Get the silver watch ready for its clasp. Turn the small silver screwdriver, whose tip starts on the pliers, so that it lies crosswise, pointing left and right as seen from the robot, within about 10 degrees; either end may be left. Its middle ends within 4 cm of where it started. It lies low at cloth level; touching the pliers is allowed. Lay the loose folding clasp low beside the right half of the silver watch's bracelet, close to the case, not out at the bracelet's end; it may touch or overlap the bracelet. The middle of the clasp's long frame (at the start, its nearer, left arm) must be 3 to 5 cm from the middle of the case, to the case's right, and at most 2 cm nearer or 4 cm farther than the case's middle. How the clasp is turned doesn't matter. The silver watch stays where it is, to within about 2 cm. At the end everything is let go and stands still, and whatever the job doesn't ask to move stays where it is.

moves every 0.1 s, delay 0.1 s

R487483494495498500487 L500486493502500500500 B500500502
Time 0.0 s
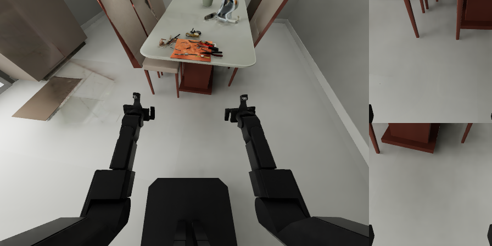C560 R573632351506556582599488501099e580606234 L443628351492552585599514500099e436606232

R473466487490496501487 L499472487504499499500
R464444490493494501480 L500463483507500499500
R460443490493493502487 L499463482507500500500
R460441492495493502481 L495463482506499500500
R462442491494494502488 L494462483506499500500
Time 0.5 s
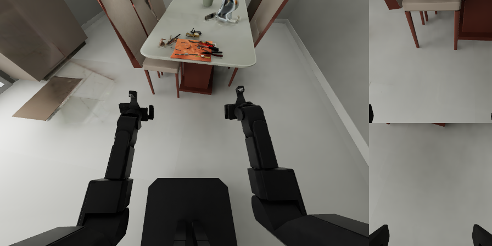C560 R562619343502574567599489509069e578606238 L446615344494545589599514500099e436607226

R461445490493494503481 L494461483507499500500
R460445491494494503487 L495462483507499499500
R466449488492495502480 L495463482506499499500
R475464495497495502487e635396599 L495477489504499500500
R499474483490494489494e630348618 L495476489505499500500
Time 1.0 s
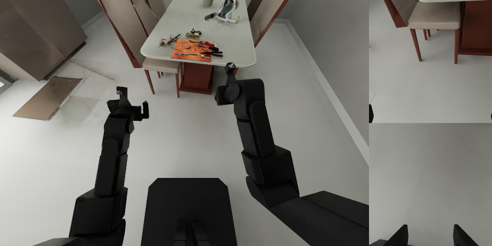C560 R538594339486581557598504519036e580598258 L445598336493536593599513502099e435606220

R504486477487496489488e573371587 L495487492
R493484480491495492487e526407561 L495492495
R493484488497495494494 L495499499
R492491490497497499500 L495500500
R491496490496497500500 L495500500
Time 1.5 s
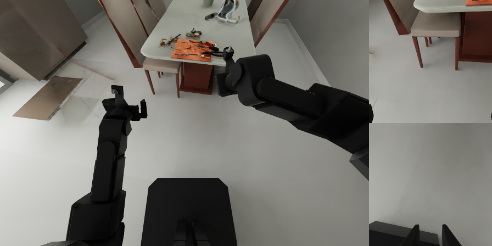C560 R536584334491589545598499522019e609554291 L445593334493533594599513502099e435606218

R492492494498497500500 L495500500
R493489497499497500500 L496500500
R494493495498497500500e498480510 L498500500
R493494494498498500500e498479510
R494491496
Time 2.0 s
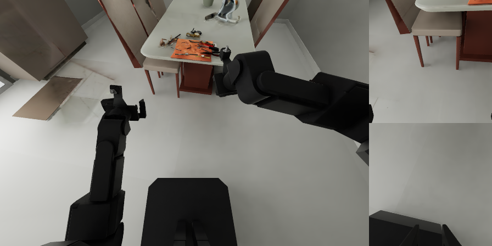C560 R534581333491590542597499523019e608547295 L444593334493533594599513503099e434606217

R495495495
R495499495499497501500
R495499496499497501500
R496500496e499496502
R497500496e499496502
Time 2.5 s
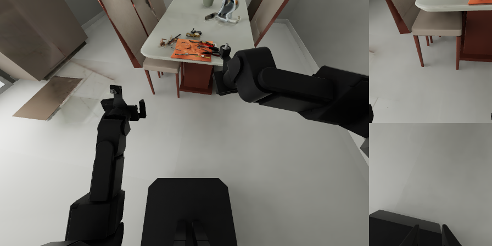C560 R534581333490591541597500524019e607544297 L444593334493533594599513503099e434606217

R498497497
R498499498
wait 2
B505500500
B510500500
B515501500
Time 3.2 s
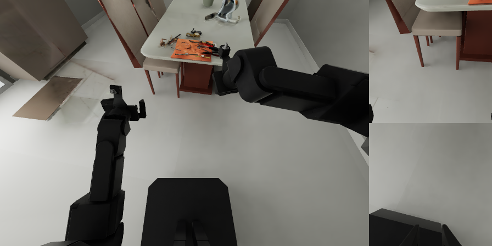C560 R533580332489591541597500525019e607543297 L444593334493533594599513503099e434606218

B518501500
B520501500
B520502500
B520502500
B520502500
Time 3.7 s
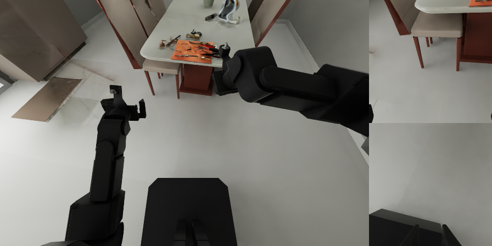C560 R533580332489591541597500525019e607543297 L444593334493533594599513503099e434606217

B520502500
B520502500
B520502500
B520502500
B520502500
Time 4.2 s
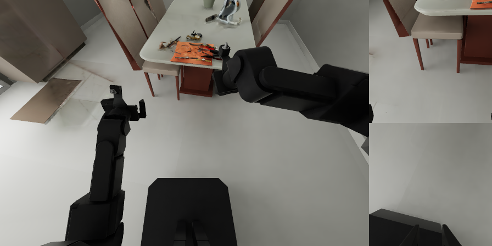C560 R533580332489591541597500525019e607543297 L444593334493533594599513503099e434606217

B520503500
B520503500
B520503500
B520502500
B520502500
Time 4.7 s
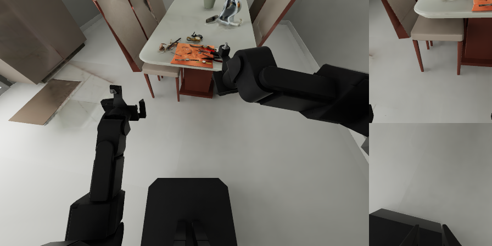C560 R533580332489591541597500525019e607543297 L444593334493533594599513503099e434606217

B520502500
B519502500
B520503500
B520503500
B520503500
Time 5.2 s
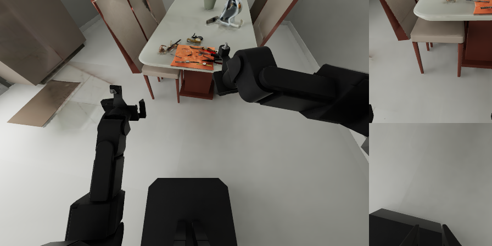C560 R533580332489591541597500525019e607543297 L444593334493533594599513503099e434606217

B520502500
B520502500
B520502500
B520502500
B520502500
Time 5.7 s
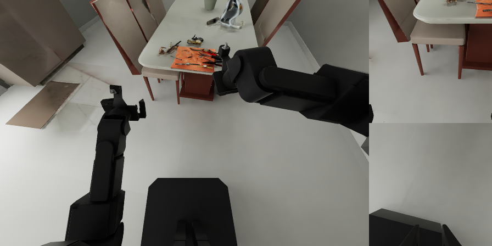C560 R533580332489591541597500525019e607543297 L444593334493533594599513503099e434606217

B520502500
B520503500
B519503500
B519503500
B519502500
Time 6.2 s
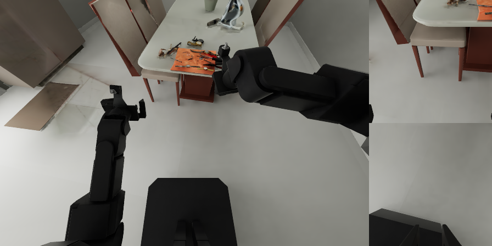C560 R533580332489591541597500525019e607543297 L444593334493533594599513503099e434606217

B520502500
B520502500
B520502500
B520503500
B520503500
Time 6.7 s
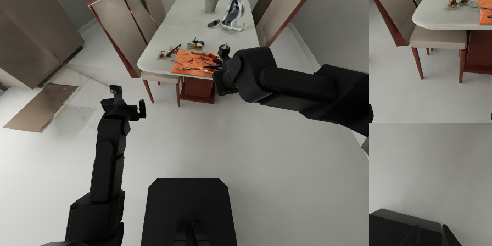C560 R533580332489591541597500525019e607543297 L444593334493533594599513503099e434606217

B520503500
B520502500
B520502500
B520502500
B520502500
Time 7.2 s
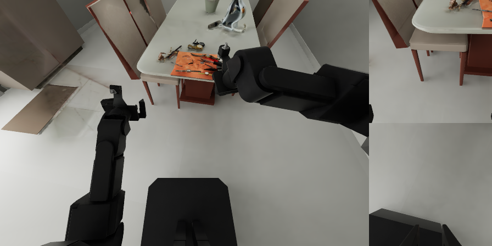C560 R533580332489591541597500525019e607543297 L444593334493533594599513503099e434606217

B520502500
B520502500
B520503500
B520503500
B520503500
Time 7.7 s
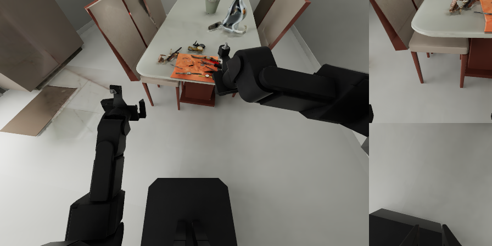C560 R533580332489591541597500525019e607543297 L444593334493533594599513503099e434606217

B520502500
B520502500
B520502499
B520502500
B520503500
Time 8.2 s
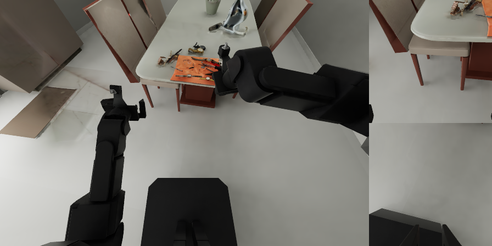C560 R533580332489591541597500525019e607543297 L444593334493533594599513503099e434606217

B520503500
B520503500
B520502500
B520502500
B520502500
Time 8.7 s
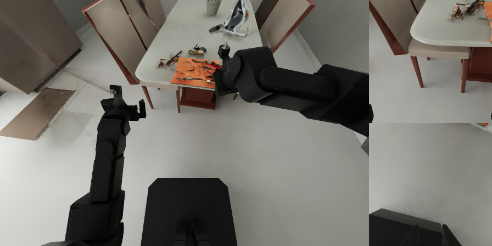C560 R533580332489591541597500525019e607543297 L444593334493533594599513503099e434606217

B520502500
B520502500
B520503500
B520503500
B520503500
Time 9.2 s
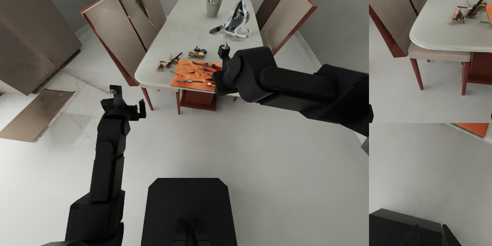C560 R533580332489591541597500525019e607543297 L444593334493533594599513503099e434606217

B520502500
B520502500
B520502500
B520502500
B520503500
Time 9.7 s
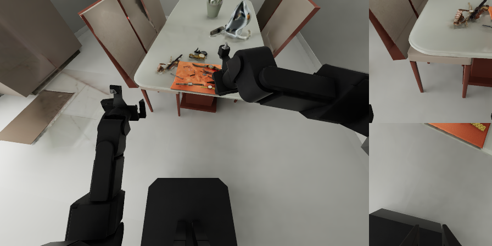C560 R533580332489591541597500525019e607543297 L444593334493533594599513503099e434606217

B520503500
B519503500
B519502500
B519502500
B520502500
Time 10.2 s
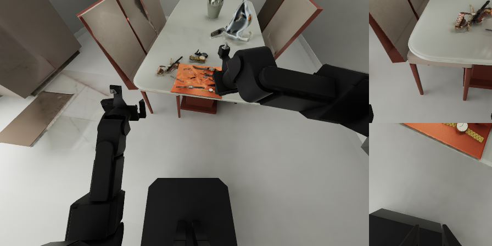C560 R533580332489591541597500525019e607543297 L444593334493533594599513503099e434606218

B520502500
B520502500
B520502500
B520503500
B520503500
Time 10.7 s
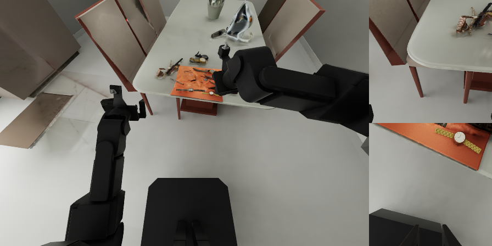C560 R533580332489591541597500525019e607543297 L444593334493533594599513503099e434606217

B520503500
B520502500
B520502500
B520502500
B520502500
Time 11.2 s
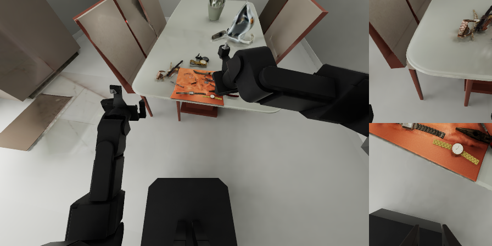C560 R533580332489591541597500525019e607543297 L444593334493533594599513503099e434606217

B520503500
B520503500
B520503500
B520502500
B520502500
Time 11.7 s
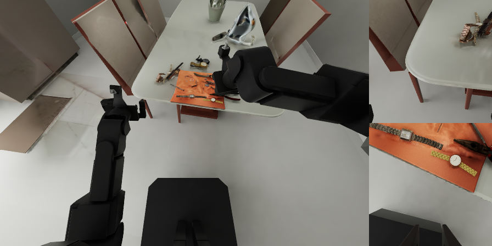C560 R533580332489591541597500525019e607543297 L444593334493533594599513503099e434606217

B520502500
B520502500
B520502500
B520503500
B520503500
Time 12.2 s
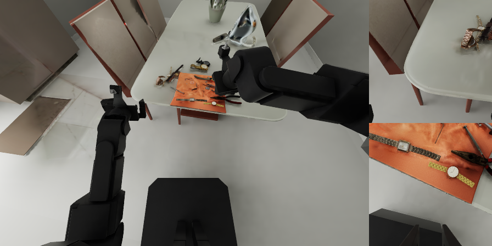C560 R533580332489591541597500525019e607543297 L444593334493533594599513503099e434606217

B520503500
B520502500
B520502500
B520502500
B520502500
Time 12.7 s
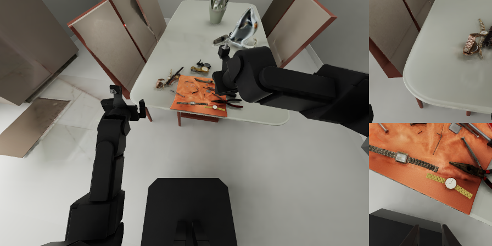C560 R533580332489591541597500525019e607543297 L444593334493533594599513503099e434606217

B520502500
B520503500
B520503500
B520503500
B520502500
